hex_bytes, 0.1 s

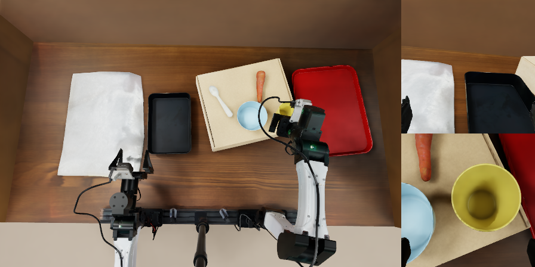R 309 842 206, 5 84 55, 99 5 -16, 95. L -242 872 91, 5 8 100, 99 -12 -4, 95. Camera 1056, 0 98 18, 100 0 0

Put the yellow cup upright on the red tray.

82080B8117F57C87F5000800800800800800800000
